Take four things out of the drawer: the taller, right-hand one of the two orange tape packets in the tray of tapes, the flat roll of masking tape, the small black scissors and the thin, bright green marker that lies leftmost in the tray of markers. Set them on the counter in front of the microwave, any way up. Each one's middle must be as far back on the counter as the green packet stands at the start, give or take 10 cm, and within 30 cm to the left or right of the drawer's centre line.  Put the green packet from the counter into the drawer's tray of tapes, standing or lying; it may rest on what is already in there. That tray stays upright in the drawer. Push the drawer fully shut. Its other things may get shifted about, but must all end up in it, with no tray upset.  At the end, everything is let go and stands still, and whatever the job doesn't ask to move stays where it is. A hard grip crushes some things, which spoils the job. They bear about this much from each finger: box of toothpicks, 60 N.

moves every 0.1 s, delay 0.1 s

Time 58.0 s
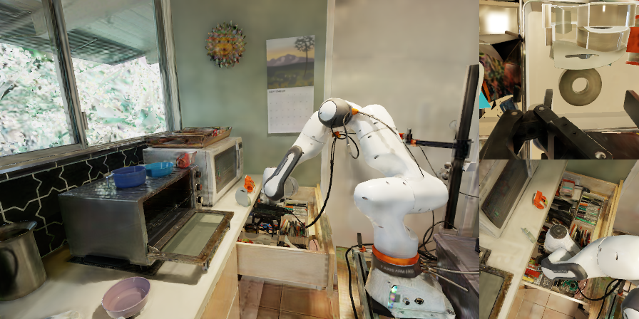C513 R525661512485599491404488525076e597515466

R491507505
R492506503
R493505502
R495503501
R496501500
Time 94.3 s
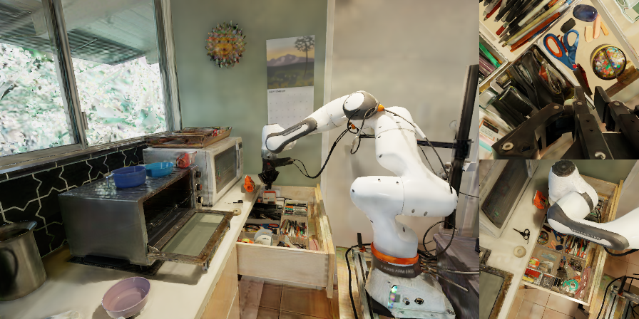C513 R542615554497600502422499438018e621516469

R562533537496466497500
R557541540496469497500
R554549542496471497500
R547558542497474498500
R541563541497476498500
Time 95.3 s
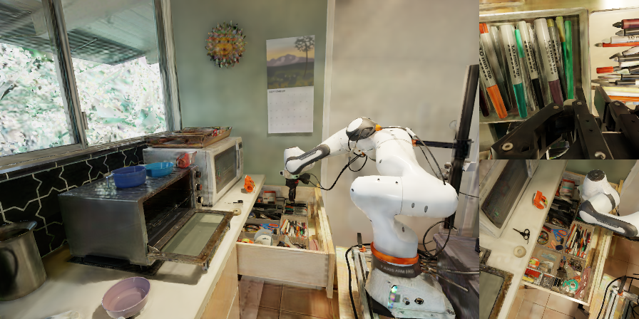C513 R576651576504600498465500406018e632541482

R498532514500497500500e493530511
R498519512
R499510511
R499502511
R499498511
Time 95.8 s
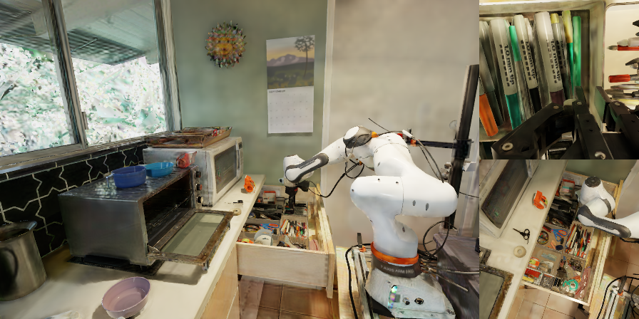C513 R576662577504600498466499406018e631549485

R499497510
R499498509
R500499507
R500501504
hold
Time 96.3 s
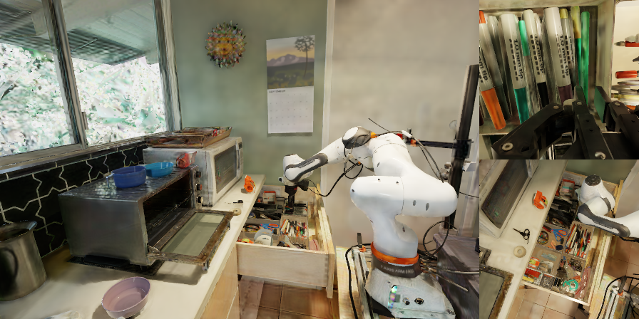C513 R575661580504600499468500405018e630550485

hold
R501500498
R501499497
R501498497
R501498497
R501498497
R501498497
R500498498
R500498498
R500498499
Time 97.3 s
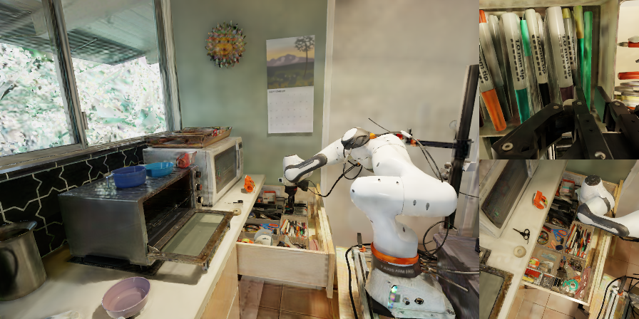C513 R575662580504600499468500405018e629550486

R500498499
R501498499
R501498499
R500503499500497500500
R500510498500495500500
R500516497500496500500
R499522498
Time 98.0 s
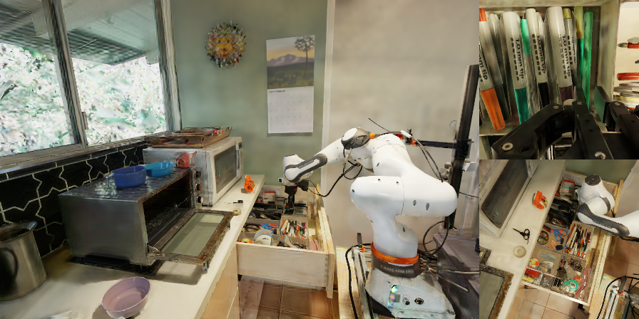C513 R576662580504600498470499404018e629551486

R498526498
R497527500
R496522503
R496516506503499501500
R495513506503499501500
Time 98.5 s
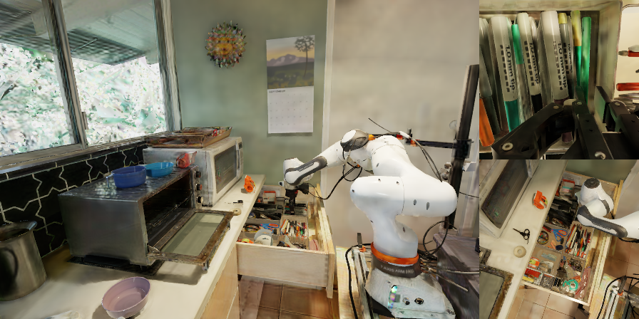C513 R577667578505600496471498404018e629552486

R495511506503499501500
R495511506503499501500
R495511506503499501500
R496510506503499501482
R497507505502500501482
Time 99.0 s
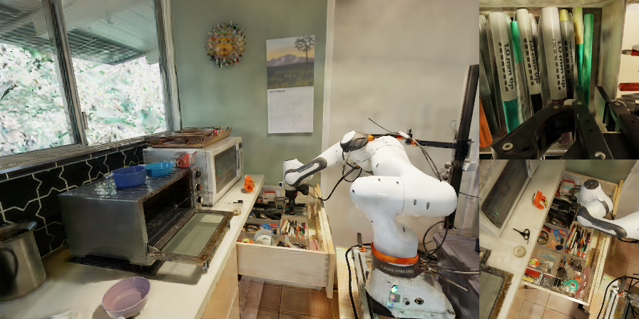C513 R576668578504600497472498404016e629553486

R499505504502500501485
R499505501501501501492
R499505501501501501492
R499505501500501501492
R500505500
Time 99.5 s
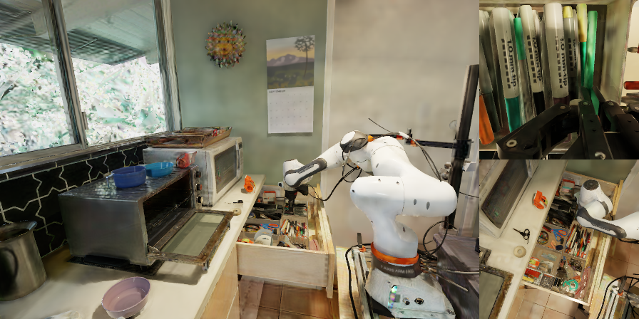C513 R575668579504600499472500404008e629553486

R500505500
R500505500
R500505500
R501497499
R503488498
R504479497
R505471496
R503456495
R502445493
R501443489
R501447483497500498492
R502461480496500498492
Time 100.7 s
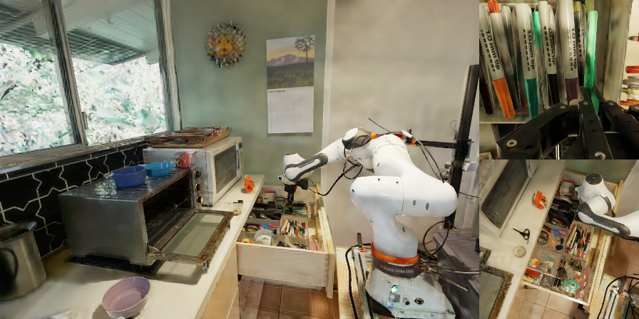C513 R574656583502600502472503404008e630550485

R504474478496500498492
R505483478495500498492
R506487478495501498492
R506487480495501499492
R506486481496501499492
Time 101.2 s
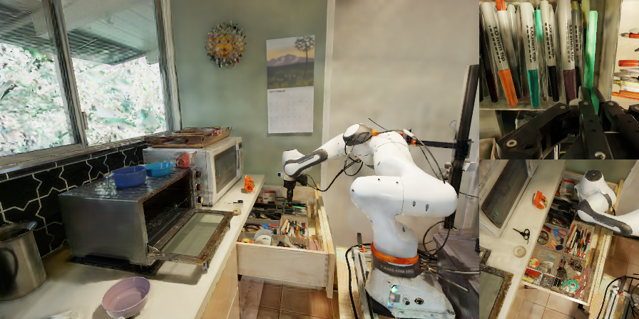C513 R574653582503600502472503404008e630546484

R505486484497501499492
R504489488
R502494492
R500499496
R498502499
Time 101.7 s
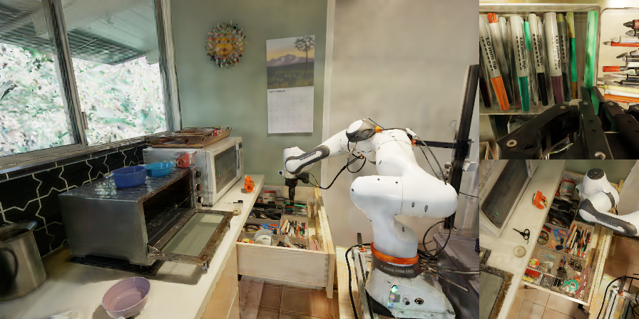C513 R575649578504600499472500404008e632542483

R498503501
R499503503
R499502504
R499502504
R499502504
R499502504
R499502504
R499502504
R494494497500503500492
R488486489500507500492
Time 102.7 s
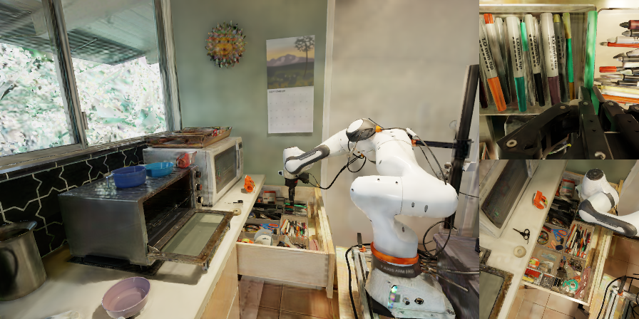C513 R575649577504600499471500404008e632541482

R476470473500513500492
R468455457499517499492
R464442444499521498492
R465435435499523496492
R463436435498525494492
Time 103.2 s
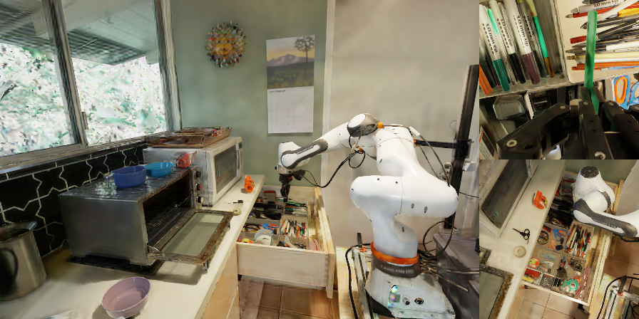C513 R560636567499600498450497413008e629533479

R461441436498526493492
R451451448498527493492
R442460459499527493492
R432472475499526494492e453496502
R424481489499525495492e444513512
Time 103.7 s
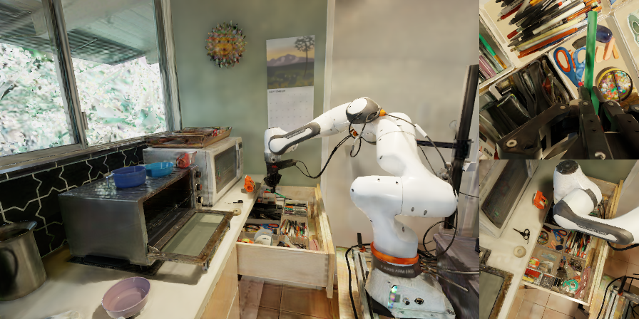C513 R537617550501600496424498435008e619522473

R420491506498524496492
R417500518497522497492
R424510523496519498492
R431517524496517499492
R451523520496513499492
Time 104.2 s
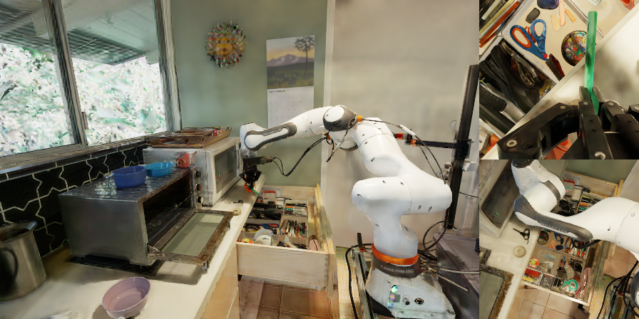C513 R510613552503600496411501455008e599528477

R468524518497509499492
R483524515498506499492
R492522513499504499492
R498519510500503498492
R500518508501502498492
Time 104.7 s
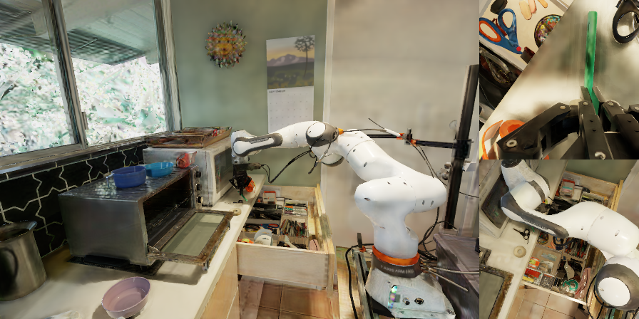C513 R499622555500600491407497464008e585543479

R500511506502501497492
R499504505503500497492
R498500505503500498518
R499499505503500498518
R499499505503500498517
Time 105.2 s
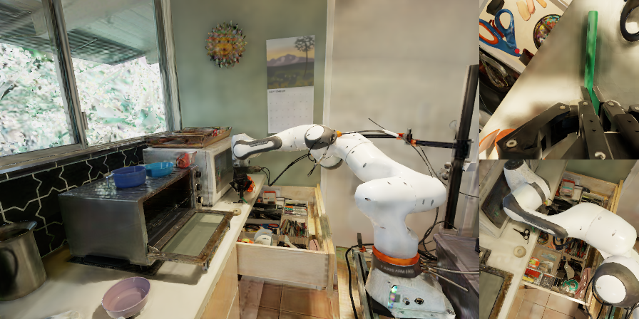C513 R499626556500600490406497465018e584545480

R499499505503500498508
R499500505503500498500
R499500503
hold
hold
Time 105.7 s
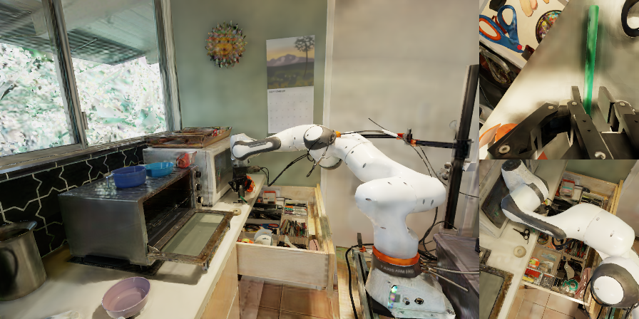C513 R498626557502600493406500465026e584546480

hold
hold
hold
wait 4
Re492490493
Re483482485
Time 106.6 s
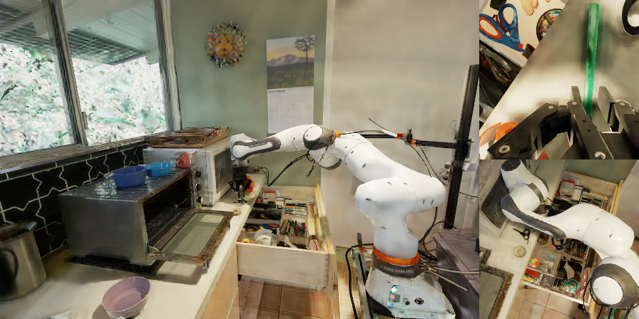C513 R499626557503600493406500466026e582545479

Re479479482
hold
hold
R502499500
R505499501
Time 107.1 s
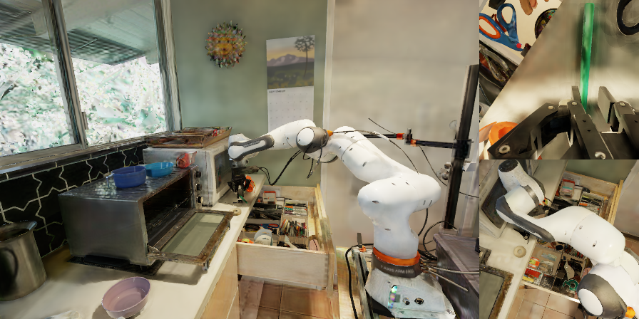C513 R497626557504600494406501465026e577541475

R506499501
R504499499
R501499498
R499499497
R498499498
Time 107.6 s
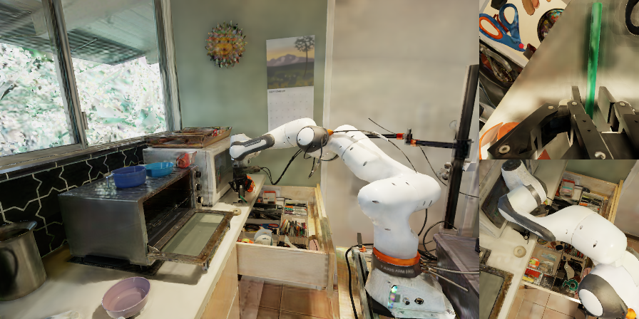C513 R499626557503600493406500465026e578540475

hold
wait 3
R502488499
R506476498
R522467494500496501500
R538462489501492502500
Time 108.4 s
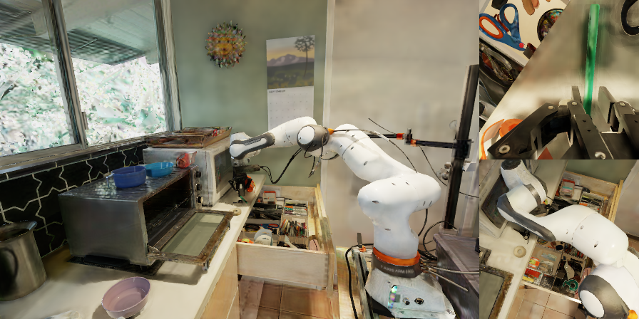C513 R499622557502600494406500465026e582535474

R562472481502486503500
R581484475503482504500e574424473
R594495467504480503474e576424463
R600502461505478503474
R599506457505477503477
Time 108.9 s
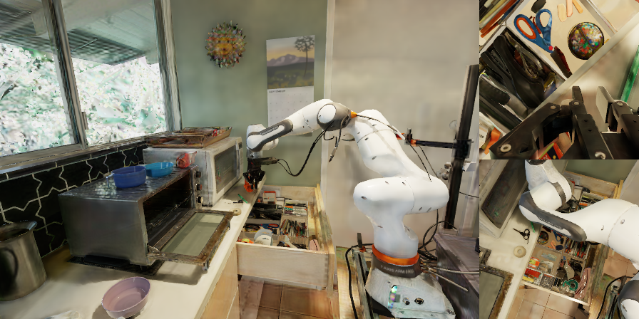C513 R524614555495600498416495447012e600516467

R596505457506477503488
R594503459507477503500
R592500462507476503500
R591499464508476503500
R589498467508476503500
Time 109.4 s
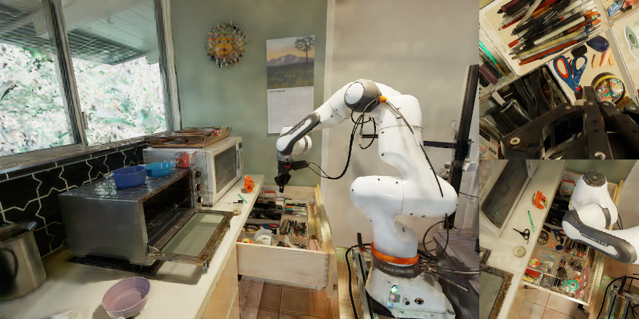C513 R560616544486599501435492425000e615499448

R588498469509476503500
R587498471509476503500
R586500473509476502500
R585502475509476502500
R577517478508478502500
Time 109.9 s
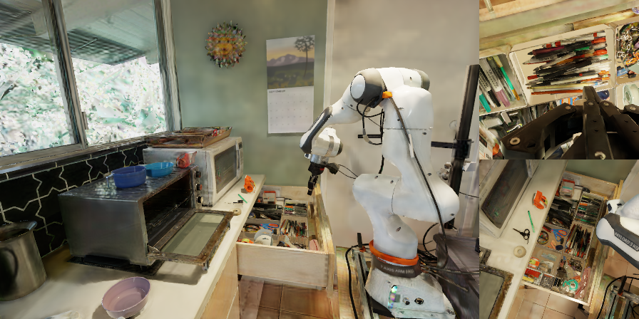C513 R592617534478598505455495411000e614491432

R567530480506480502500
R543548487504485502500
R523561496502490503500
R502565504501493504500
R488564510501494505500
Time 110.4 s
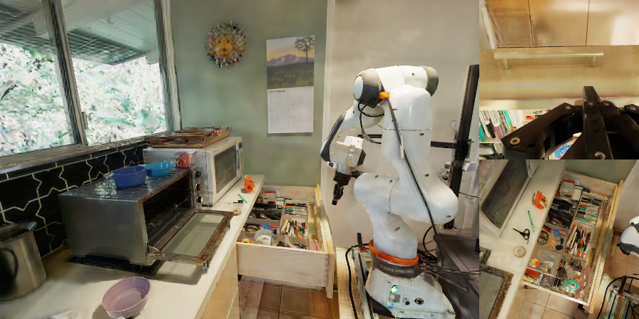C513 R618632525480598507472501404000e619492433

R475551515501496506500
R467538518501498505500
R463522520501498504500
R461510523
R457503526
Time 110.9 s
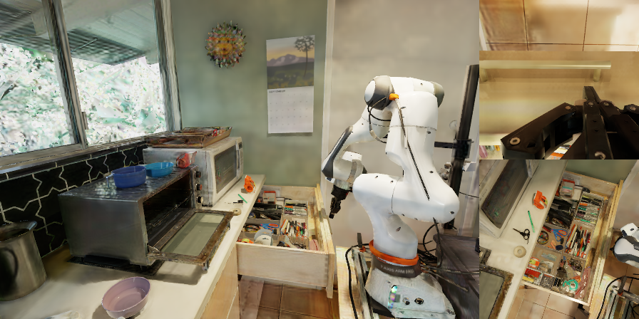C513 R611646525476597506474500403000e631498443

R453501527
R500500500500500500500
R500500500
R503500499
R499499502
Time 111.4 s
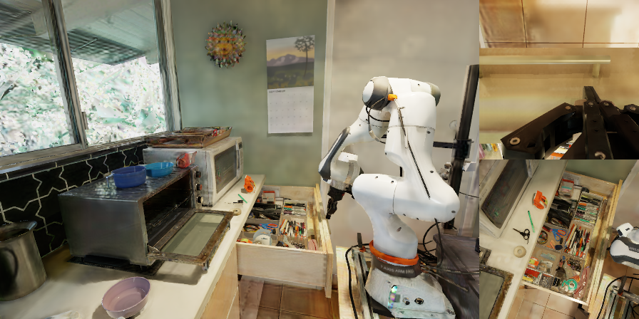C513 R610647524477597506473499404000e631498444

R494498505
R492497506
R493497506
R496498506
R499499505
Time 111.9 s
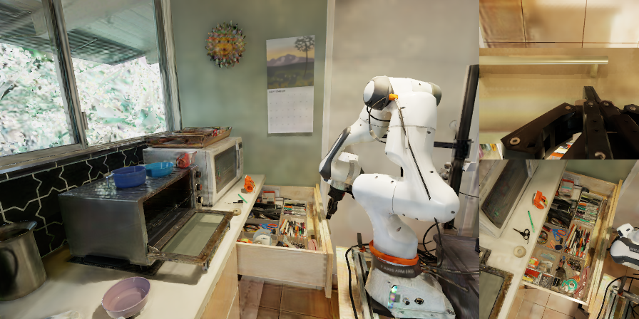C513 R609646524477597506474499404000e631498444

R501500504
R501500504
R500501503
R499501502
R498502500
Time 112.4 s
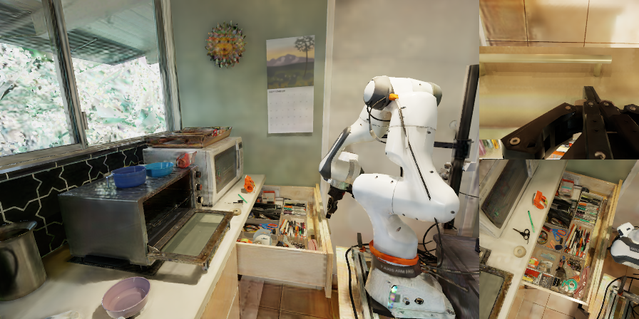C513 R610646525477597507474500403000e631498444

R498502500
R498502500
hold
hold
hold
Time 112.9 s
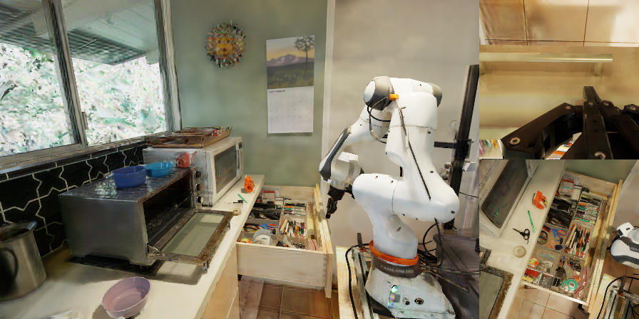C513 R609646525476597506474500403000e632498444

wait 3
R496500500
R492500501
R483500504
R475500506
R464500509
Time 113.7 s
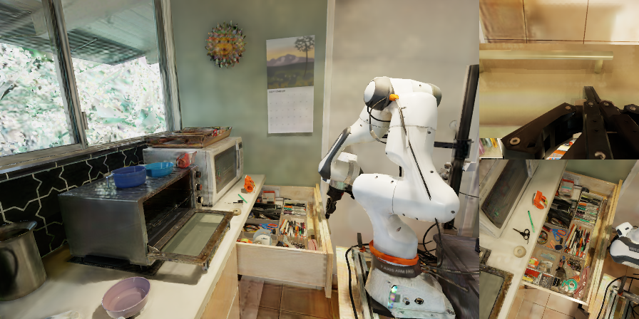C513 R608646526476597506474500403000e631499445

R452500513
R437501517
R425501520
R417501522
R414501523501500503500
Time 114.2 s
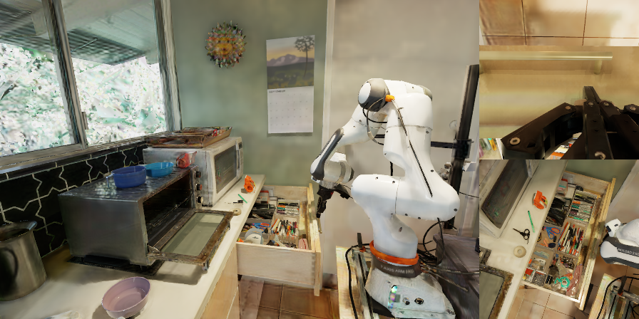C513 R592646530478597505474499403000e627500449

R414501524501500503500
R417502524501500503500
R421503524
R425503523
R427503523
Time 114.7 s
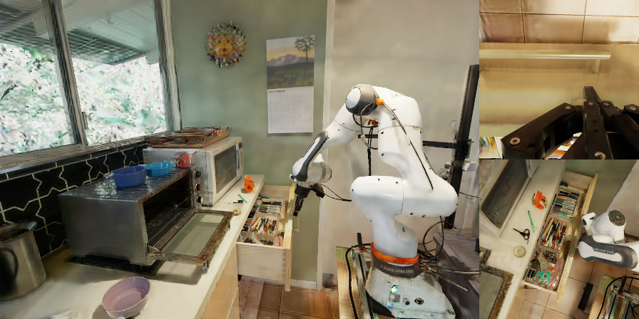C513 R567646536476597505475499403000e619504457

R429503523
R429503523
R428503523
R435502521
R443501519
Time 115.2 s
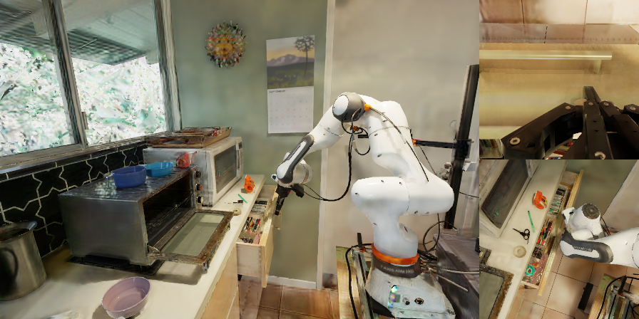C513 R544647542476597506474499403000e610511465

R454501516e484520517
R465500513e490517514
R472500512
R475498510
R474497508
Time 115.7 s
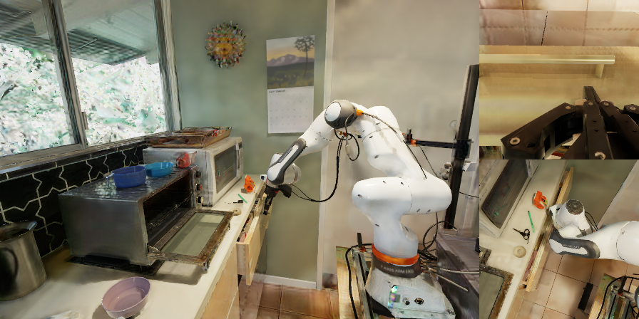C513 R530648546475597506474499403000e605517470

R472496507
R470495506
R467495507e490512508
R470495506e492510506
R475495505
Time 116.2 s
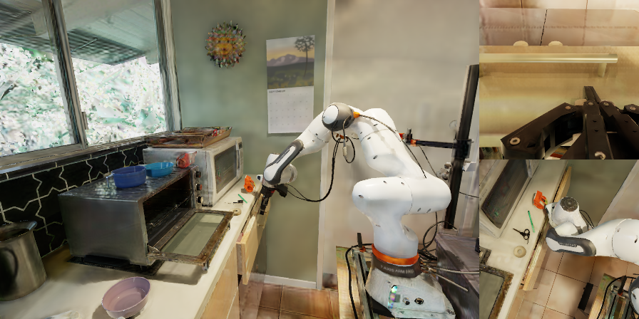C513 R525648548477597505474499403000e604520472

R480495504
R484494502
R487494501
R490494501
R493495500
